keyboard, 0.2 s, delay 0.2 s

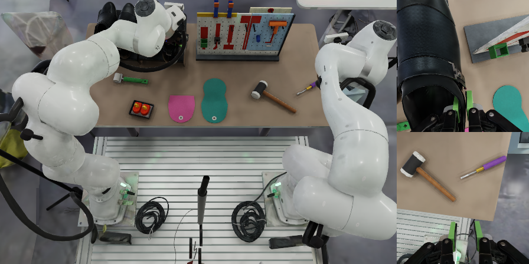R 485 922 596, -3 99 17, 98 0 17, 25. L -82 992 828, 25 91 33, 96 -20 -17, 7. Camera 1175, 0 92 39, 100 0 0

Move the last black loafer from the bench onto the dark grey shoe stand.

R> x1 L> a3 r3 w15 i1 x6
